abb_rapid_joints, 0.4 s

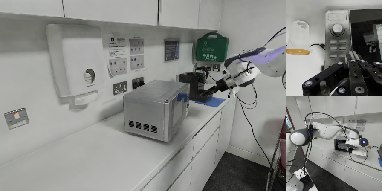R joints -18 31 -18 -85 74 127 -95, 752 -315 192, 75 31 -58, -38 93 1, 0. Camera 158 642 545, 75 -58 -31, -61 -79 -2
MoveAbsJ [-17.8,31.4,-18.3,-85.0,73.5,126.9,-94.8], vmax, fine, tool0;
g_MoveTo 0.0;

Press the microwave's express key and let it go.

MoveAbsJ [-21.6,38.4,-16.5,-74.6,76.5,123.2,-95.7], vmax, fine, tool0;
